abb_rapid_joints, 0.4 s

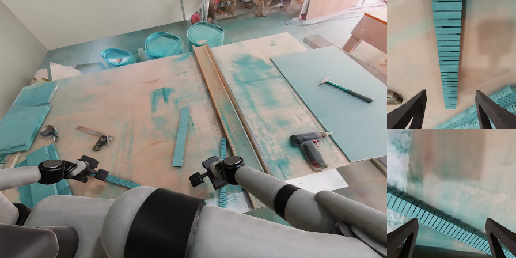R joints -65 90 -101 -130 -25 5 -44, 209 -236 73, -1 12 -99, 87 49 5, 74. L joints -72 90 -114 -128 -30 35 -44, 195 356 63, 5 29 -95, -98 20 1, 53. Camera 41 -221 733, 53 12 -84, 8 -99 -9
T_ROB_R: MoveAbsJ [-65.3,90.3,-101.3,-130.2,-24.5,4.9,-44.0], vmax, fine, tool0;
T_ROB_R: g_MoveTo 74.4;
T_ROB_L: MoveAbsJ [-71.7,90.2,-114.4,-127.7,-29.6,34.8,-43.5], vmax, fine, tool0;
T_ROB_L: g_MoveTo 52.9;

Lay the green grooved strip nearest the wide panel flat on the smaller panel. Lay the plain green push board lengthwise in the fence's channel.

T_ROB_R: MoveAbsJ [-66.0,85.3,-99.7,-130.2,-28.1,6.1,-46.0], vmax, fine, tool0;
T_ROB_R: g_MoveTo 76.3;
T_ROB_L: MoveAbsJ [-70.1,88.2,-114.9,-129.2,-29.0,38.5,-41.9], vmax, fine, tool0;
T_ROB_L: g_MoveTo 54.5;
